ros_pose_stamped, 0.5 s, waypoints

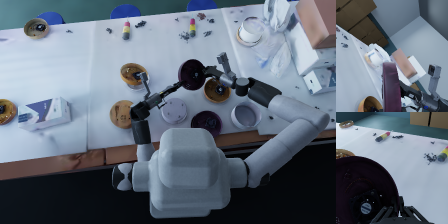R 572 -135 186, 67 62 -41, 63 -77 -15, 4. L 471 -2 208, 58 -82 -5, -44 -36 82, 35. Camera -10 60 1136, 32 1 -95, -3 -100 -2
right_pose: {position: {x: 0.5715, y: -0.1353, z: 0.1860}, orientation: {x: -0.803, y: -0.243, z: -0.488, w: 0.241}}
right_gripper: {position: 0.0043}
left_pose: {position: {x: 0.4712, y: -0.0024, z: 0.2075}, orientation: {x: 0.725, y: 0.004, z: 0.395, w: 0.564}}
left_gripper: {position: 0.0346}

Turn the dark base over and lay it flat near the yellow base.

right_pose: {position: {x: 0.5670, y: -0.1436, z: 0.1900}, orientation: {x: -0.817, y: -0.249, z: -0.482, w: 0.194}}
right_gripper: {position: 0.0000}
left_pose: {position: {x: 0.4547, y: 0.0206, z: 0.2235}, orientation: {x: 0.756, y: -0.024, z: 0.415, w: 0.506}}
left_gripper: {position: 0.0544}
